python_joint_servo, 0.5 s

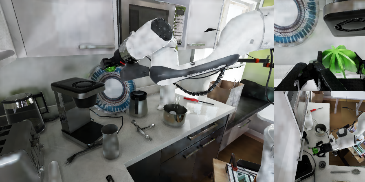R joints -1 -4 5 -107 -57 154 66, 721 15 442, 84 -32 -44, 37 93 1, 54. Camera 324 530 562, 40 -84 -36, -90 -43 1
arm.servo_j([-0.016, -0.078, 0.083, -1.869, -0.997, 2.682, 1.156])
arm.gripper.move(0.054)

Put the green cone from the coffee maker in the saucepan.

arm.servo_j([-0.007, -0.129, 0.089, -1.915, -0.965, 2.636, 1.132])
arm.gripper.move(0.014)
